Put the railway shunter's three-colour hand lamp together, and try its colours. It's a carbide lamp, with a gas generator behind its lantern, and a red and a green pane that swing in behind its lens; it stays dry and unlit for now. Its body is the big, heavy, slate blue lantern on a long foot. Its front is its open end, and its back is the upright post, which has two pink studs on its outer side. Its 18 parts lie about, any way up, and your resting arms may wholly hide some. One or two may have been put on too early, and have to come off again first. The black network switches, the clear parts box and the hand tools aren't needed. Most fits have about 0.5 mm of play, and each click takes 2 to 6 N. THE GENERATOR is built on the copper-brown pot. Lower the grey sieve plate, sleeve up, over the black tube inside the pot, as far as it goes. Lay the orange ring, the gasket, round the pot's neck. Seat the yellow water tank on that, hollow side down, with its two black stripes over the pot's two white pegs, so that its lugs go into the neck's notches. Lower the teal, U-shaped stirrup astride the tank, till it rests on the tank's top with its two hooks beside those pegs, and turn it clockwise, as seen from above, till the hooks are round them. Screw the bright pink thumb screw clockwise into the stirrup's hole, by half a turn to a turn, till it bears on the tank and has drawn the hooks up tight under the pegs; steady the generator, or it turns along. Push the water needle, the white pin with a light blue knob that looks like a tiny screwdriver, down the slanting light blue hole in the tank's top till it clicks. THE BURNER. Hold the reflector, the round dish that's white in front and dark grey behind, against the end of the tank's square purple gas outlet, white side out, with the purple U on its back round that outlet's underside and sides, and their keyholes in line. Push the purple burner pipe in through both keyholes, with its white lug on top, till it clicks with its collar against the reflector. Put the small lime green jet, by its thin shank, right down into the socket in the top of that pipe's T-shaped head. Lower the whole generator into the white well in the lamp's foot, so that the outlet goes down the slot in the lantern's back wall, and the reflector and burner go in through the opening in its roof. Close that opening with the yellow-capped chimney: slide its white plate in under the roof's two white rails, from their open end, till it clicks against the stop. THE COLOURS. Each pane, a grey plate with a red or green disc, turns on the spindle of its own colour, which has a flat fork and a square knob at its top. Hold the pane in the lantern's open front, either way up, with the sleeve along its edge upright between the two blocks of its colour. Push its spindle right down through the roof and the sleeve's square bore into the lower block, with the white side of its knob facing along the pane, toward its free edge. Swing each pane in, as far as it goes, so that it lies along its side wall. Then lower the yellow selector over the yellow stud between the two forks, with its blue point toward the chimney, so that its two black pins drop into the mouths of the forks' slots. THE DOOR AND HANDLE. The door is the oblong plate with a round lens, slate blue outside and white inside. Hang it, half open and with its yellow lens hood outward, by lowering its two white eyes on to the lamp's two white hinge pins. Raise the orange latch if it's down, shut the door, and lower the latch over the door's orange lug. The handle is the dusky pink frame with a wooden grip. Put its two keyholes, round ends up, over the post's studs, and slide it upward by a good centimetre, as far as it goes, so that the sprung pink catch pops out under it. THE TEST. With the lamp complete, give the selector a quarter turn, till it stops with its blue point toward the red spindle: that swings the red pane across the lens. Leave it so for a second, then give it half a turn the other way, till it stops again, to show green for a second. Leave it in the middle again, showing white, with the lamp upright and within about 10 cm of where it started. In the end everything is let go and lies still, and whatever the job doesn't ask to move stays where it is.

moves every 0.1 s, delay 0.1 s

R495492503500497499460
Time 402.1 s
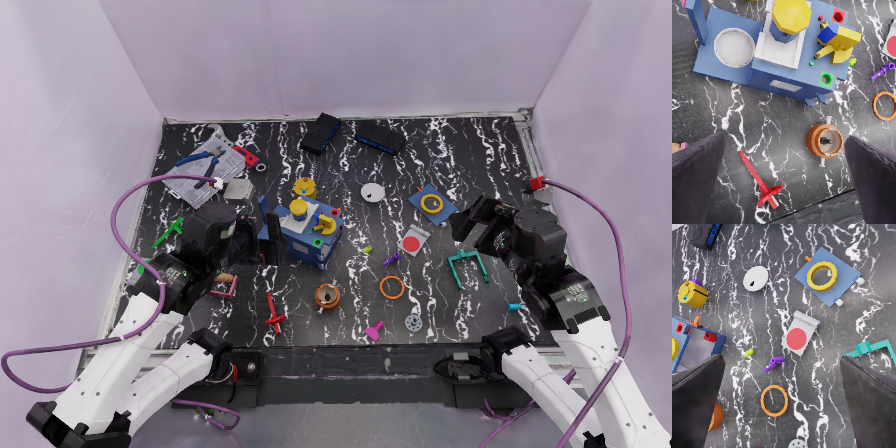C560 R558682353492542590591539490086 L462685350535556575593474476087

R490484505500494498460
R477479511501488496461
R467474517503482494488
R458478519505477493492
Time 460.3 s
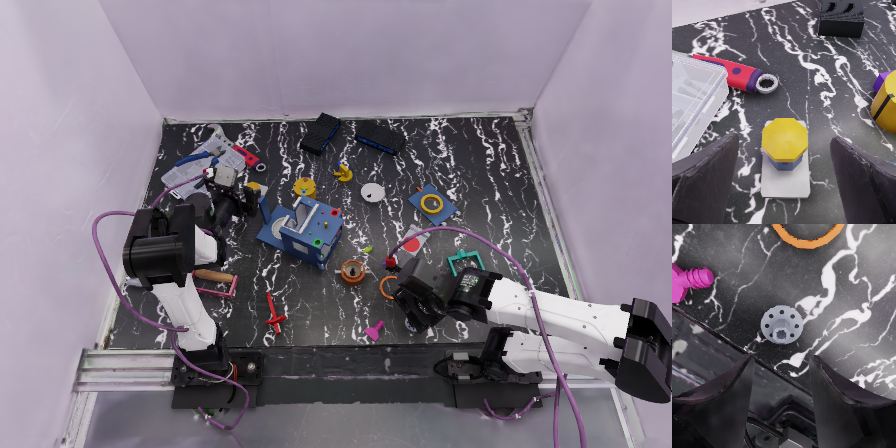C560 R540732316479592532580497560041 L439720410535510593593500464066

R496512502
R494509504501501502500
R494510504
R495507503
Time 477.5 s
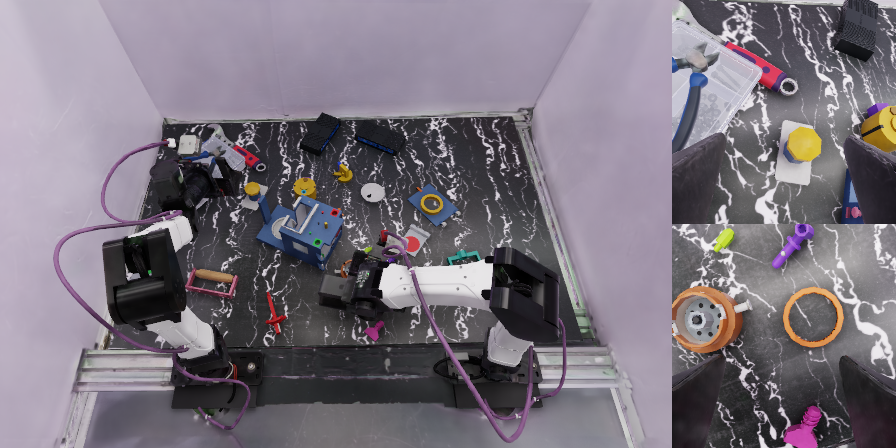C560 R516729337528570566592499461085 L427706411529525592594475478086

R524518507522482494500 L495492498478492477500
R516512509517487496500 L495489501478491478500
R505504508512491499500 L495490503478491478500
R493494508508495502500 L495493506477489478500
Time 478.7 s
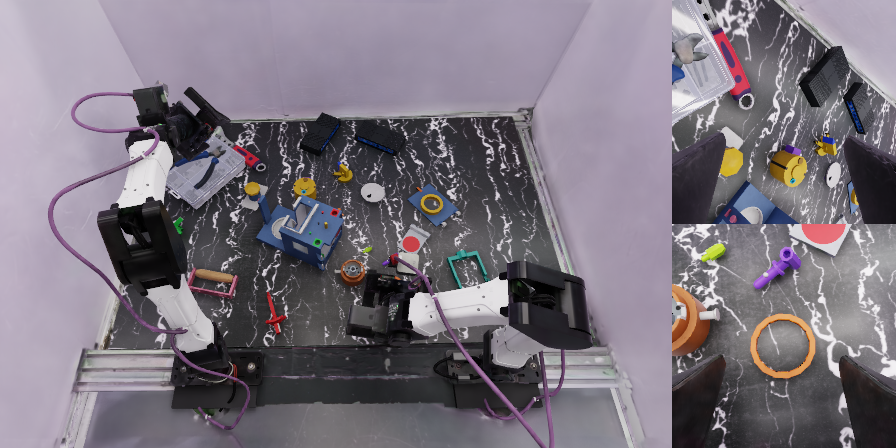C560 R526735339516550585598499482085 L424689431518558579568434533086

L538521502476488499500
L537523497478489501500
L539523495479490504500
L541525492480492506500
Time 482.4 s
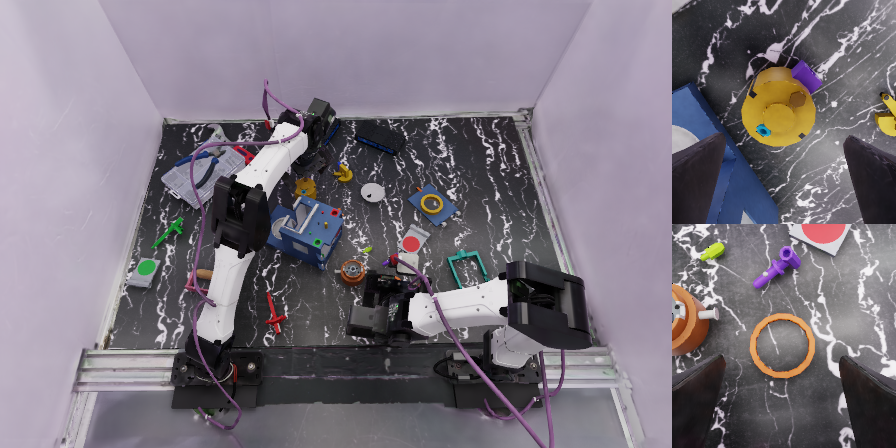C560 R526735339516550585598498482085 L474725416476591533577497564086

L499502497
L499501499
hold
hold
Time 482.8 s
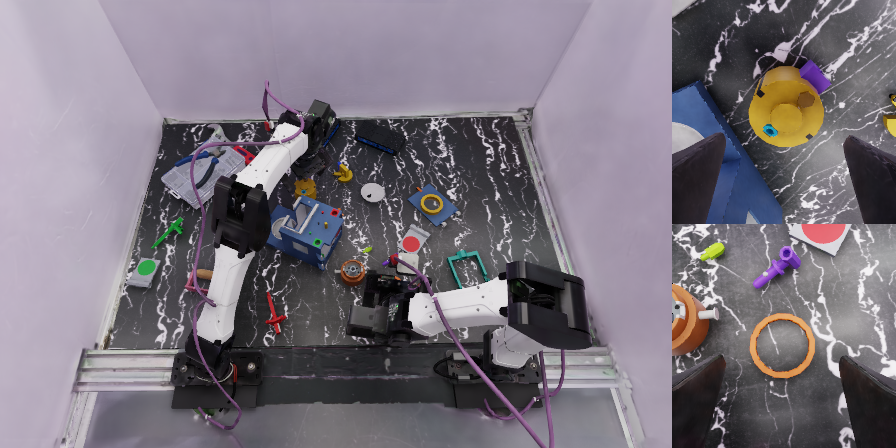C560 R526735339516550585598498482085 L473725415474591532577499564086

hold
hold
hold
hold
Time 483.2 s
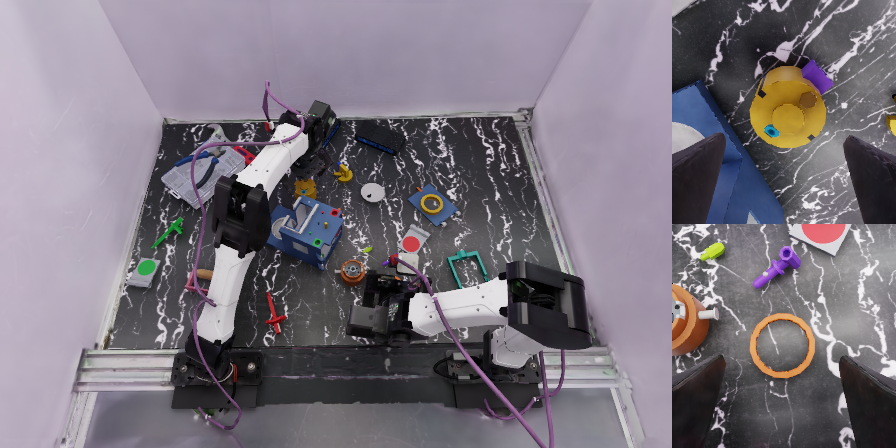C560 R526735339516550585598498482085 L473726414474591531577500564086

hold
R500506504500501500500
R501511508500502500500
R501511508
R499511509
R498509509
R498510509
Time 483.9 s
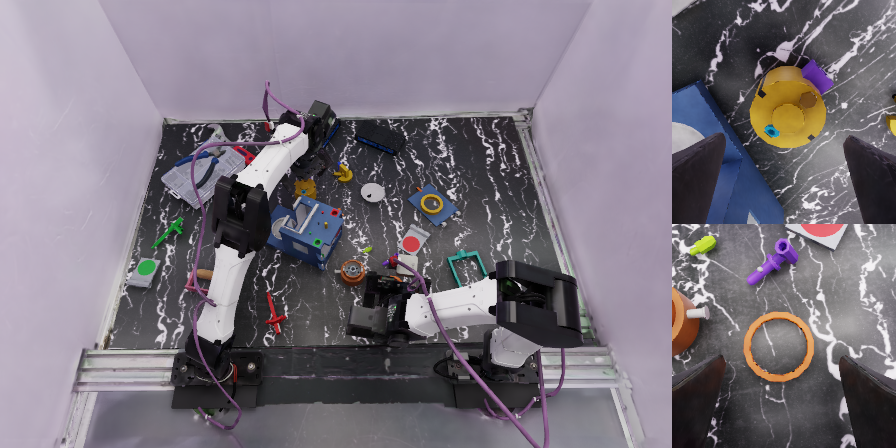C560 R526738339518550585598497481085 L473726414474591531577500564086

R498507508
R497505508
R497505508
R498506508
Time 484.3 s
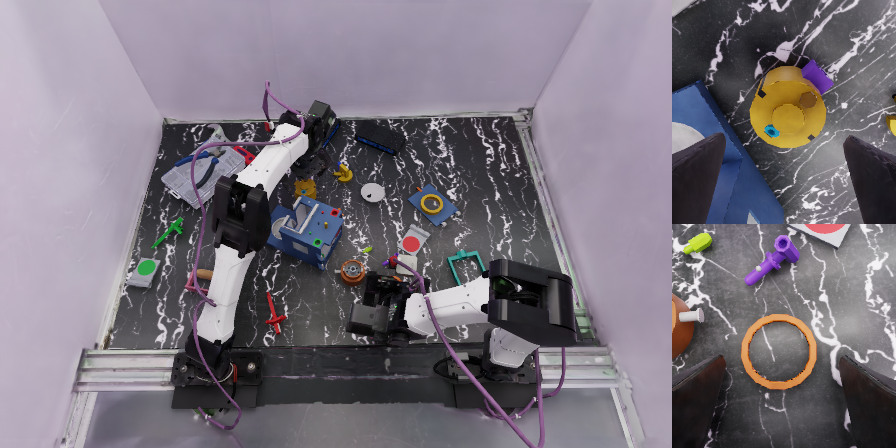C560 R526741341517550585598498481085 L473726414474591531577500564086

R499508508
R498506508
R497503507
R498501505
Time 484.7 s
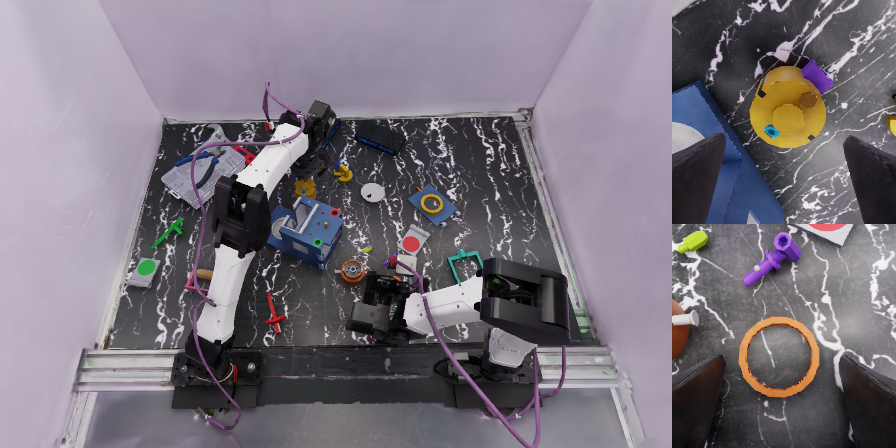C560 R527744342517550585598498481085 L473726414474591531577500564086

R499501504
R500501504
R500501503
R500501502
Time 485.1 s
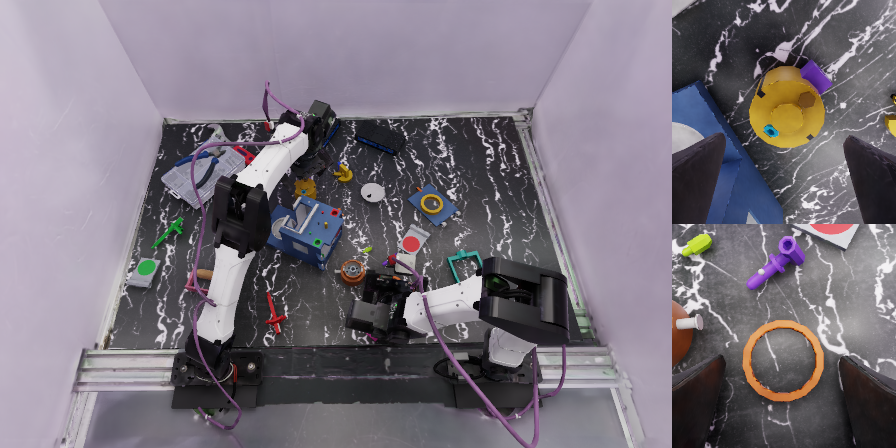C560 R526744343517550585598499481085 L473726415474591532577499564086

hold
hold
hold
R501501500500501500460
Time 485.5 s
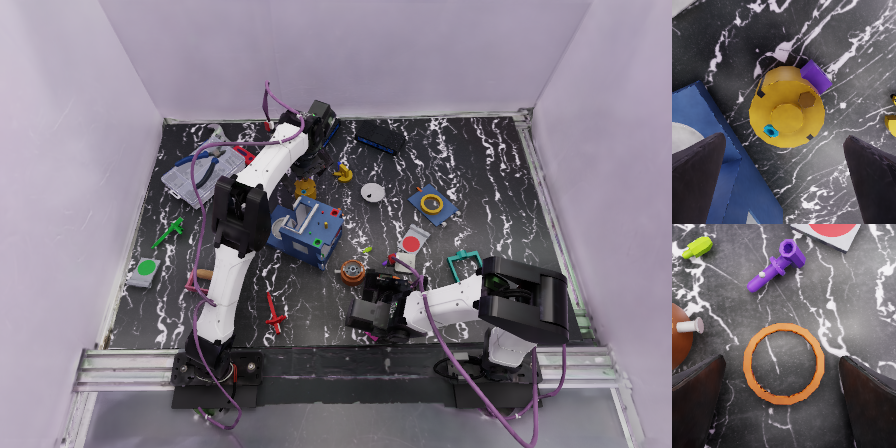C560 R526744343517550585598498481085 L473726415474591532577499564086

R500501500500501500460
R501501499499501500460
R501501499499501500460
R500501499499501500460
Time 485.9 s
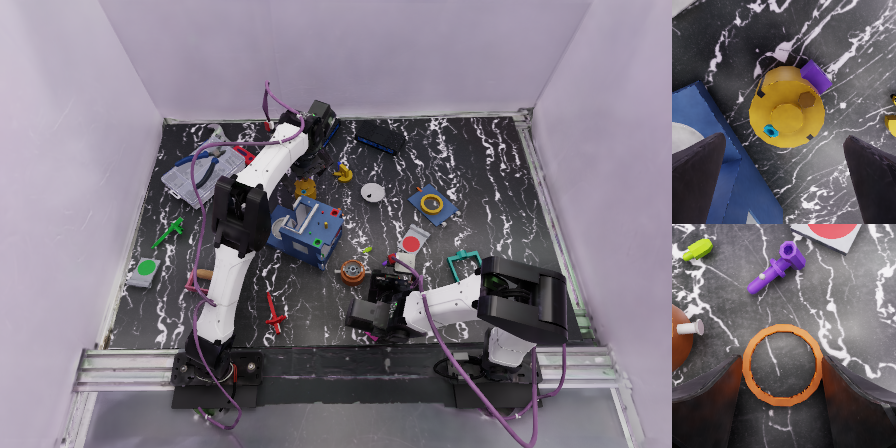C560 R526744344517549585598498481059 L473726415474591532577499564086

R501501499499501500460
R500493499
R499485499
R499477499499500501490
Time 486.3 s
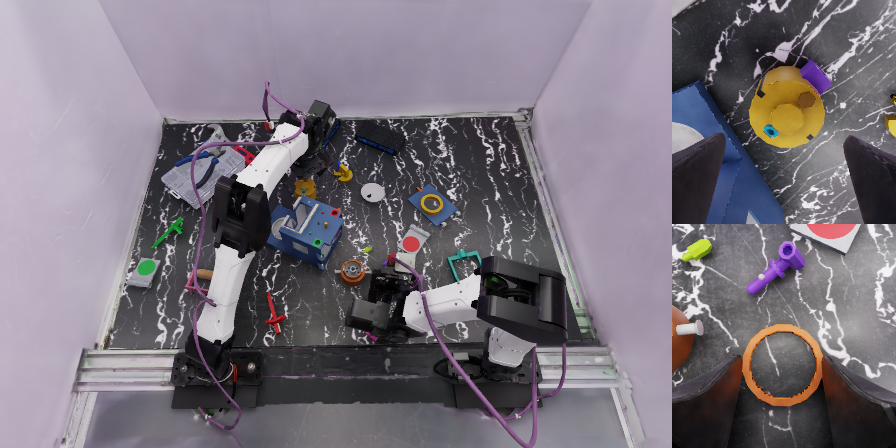C560 R526744343518549585598498480059 L473726415474591532577499564086

R498470500
R496471502502499502490
R494476503503499503490
R495484503503499502490
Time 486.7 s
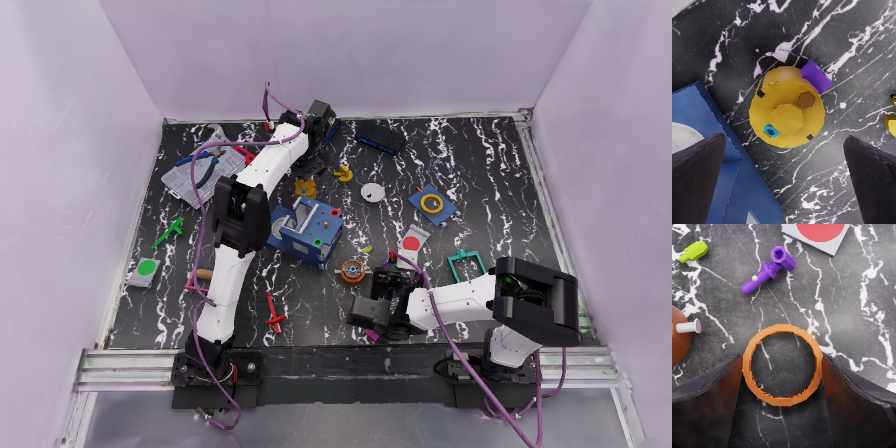C560 R527740342519552584598496480059 L473726415474591532577499564086

R495487503503499502490
R494486504504499502490
R494486504504499503490
R493487504504499503490
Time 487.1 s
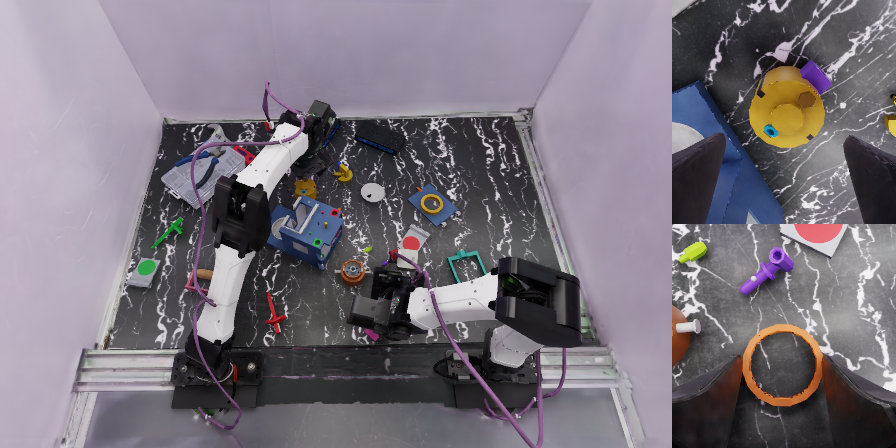C560 R528739342519552583598496480059 L473726415474591532577499564086

R494488504503499502490
R496492503503499500490
R499496503
R501498502
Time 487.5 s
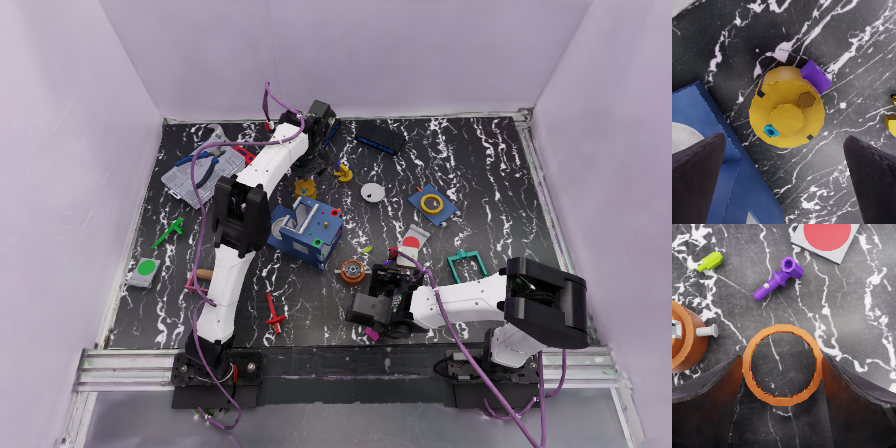C560 R526737343517551584598499481059 L473726415474591532577499564086

R502499502
hold
hold
hold
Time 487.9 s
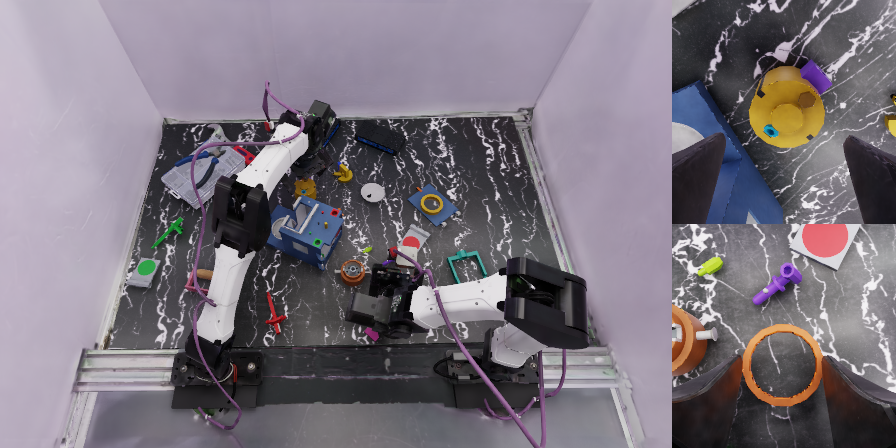C560 R526736343517550585598498481059 L473726415474591532577499564086

hold
hold
R493485498500495500490
R487468497500490500490
R482468496501483501490
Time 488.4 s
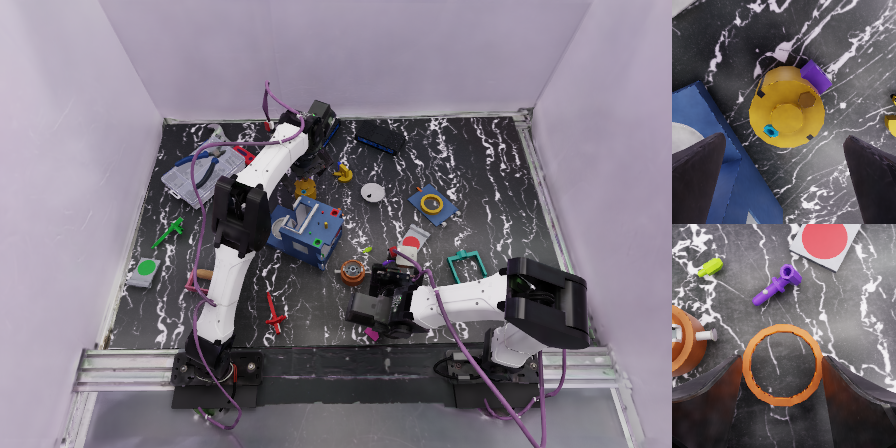C560 R526735343517549585598497482059 L473726415474591532577499564086

R479474495500477501490
R480490494499473498490
R482503493498471496490
R478506493497469497490
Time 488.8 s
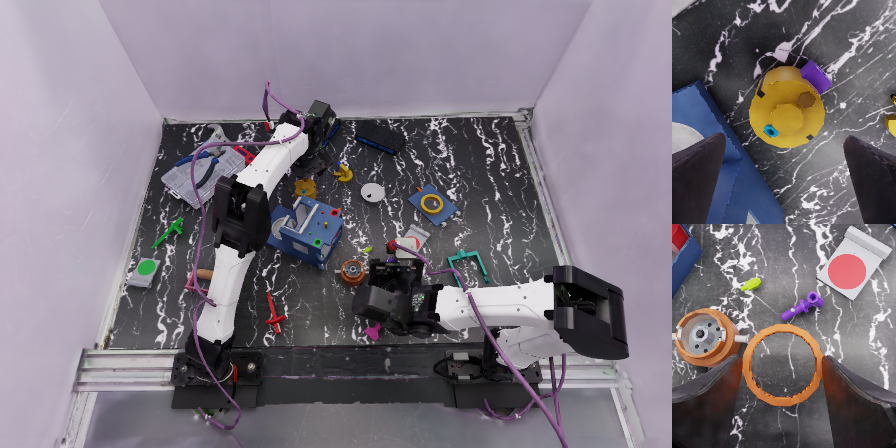C560 R522725343501546589600500499059 L473726415474591532577499564086

R474503495497468499490
R471500496498467501490
R470498497498467502490
R469498497498465502490
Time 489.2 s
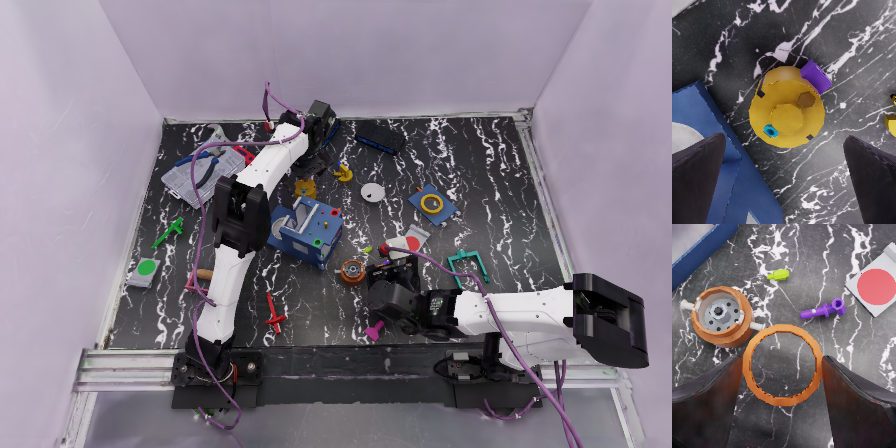C560 R519726342481548586597496524059 L473726415474591532577499564086

R468496497498465502490
R468495497499464503490
R468494495499463503490
R469494494499462503490
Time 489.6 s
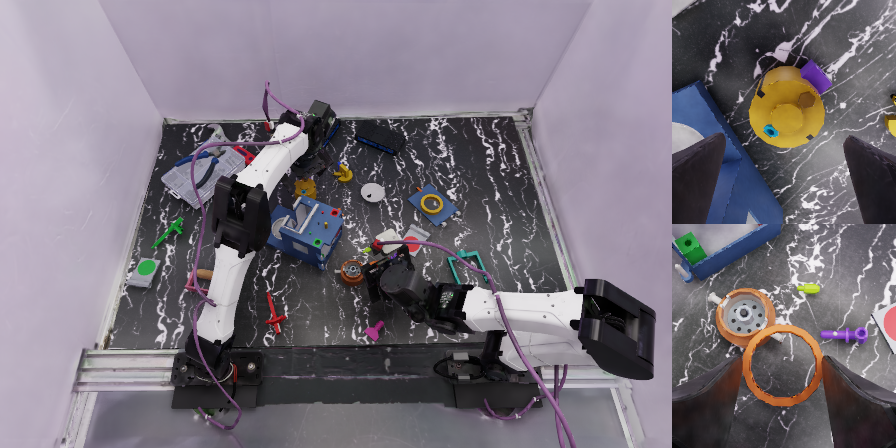C560 R515725344461549578588495547059 L473726415474591532577499564086

R468492494499461504490
R468491494500461505490
R467488494500460505490
R466486495500460506490
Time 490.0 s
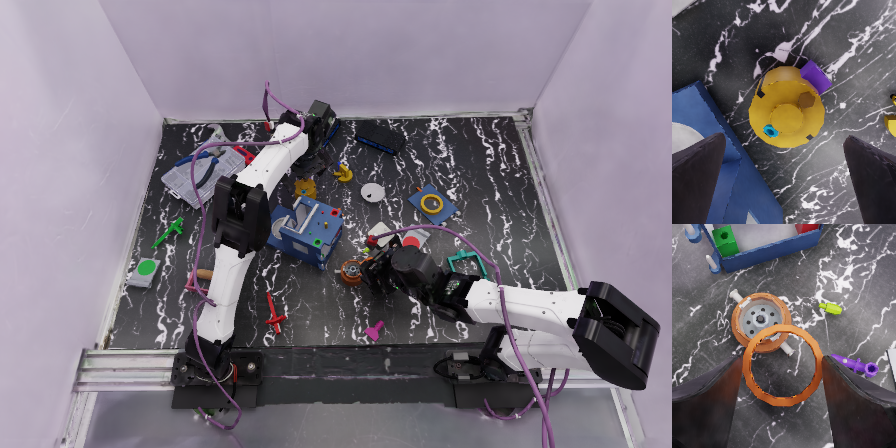C560 R513726345443552564573495569059 L473726415474591532577499564086

R465482497501460507490
R466480498501460507490
R468482497501460507490
R472486496501460507490
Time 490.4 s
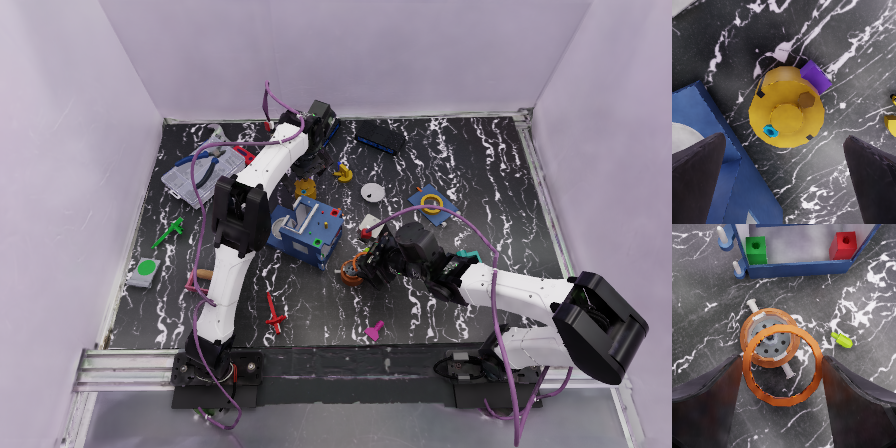C560 R509724349428553546552496586059 L473726415474591532577499564086

R476491494500460506490
R482501490499464506490
R486507486499469506490
R489510483499475506490
